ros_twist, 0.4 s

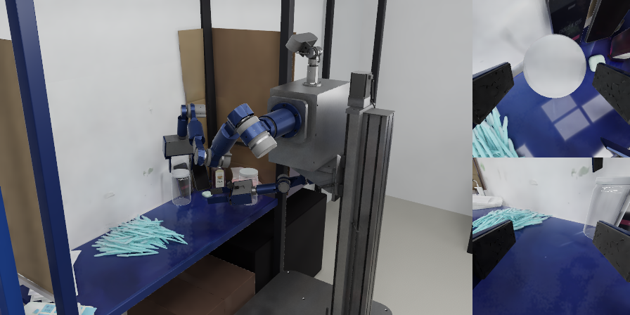R 386 99 99, 84 52 -17, 53 -85 -1, 86. L 585 76 175, 30 -21 -93, -57 -82 0, 86. Camera -718 1445 906, 55 -76 -34, -81 -59 0

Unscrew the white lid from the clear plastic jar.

right_twist: {linear: {x: 0.000, y: 0.000, z: 0.000}, angular: {x: 0.00, y: 0.00, z: 0.00}}
right_gripper: {position: 0.086}
left_twist: {linear: {x: 0.012, y: -0.008, z: -0.042}, angular: {x: 0.00, y: 0.01, z: 0.00}}
left_gripper: {position: 0.086}
